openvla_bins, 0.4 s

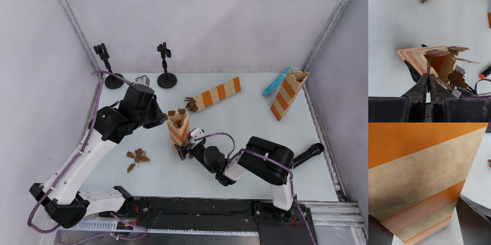R -5 76 978, -66 -60 46, 75 -58 32, 73. L -73 -20 786, 32 -25 92, 89 -27 -38, 2. Camera 963, -4 -53 -85

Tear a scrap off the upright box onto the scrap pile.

128 128 128 129 127 128 199 89 170 161 127 137 125 0
